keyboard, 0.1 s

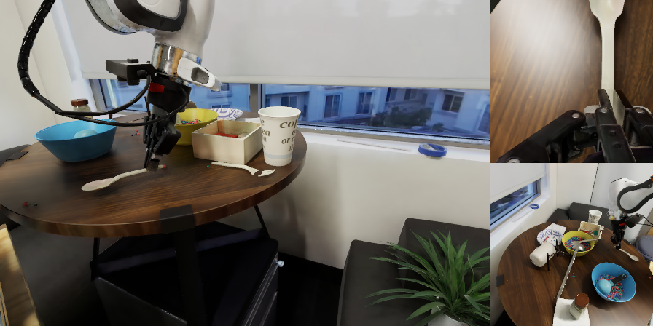R -189 212 463, -31 92 -23, -61 -1 79, 9. Camera 246, -1 42 91, 100 2 0

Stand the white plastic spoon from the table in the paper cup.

> d4 r5 w1 i1 l1 x9
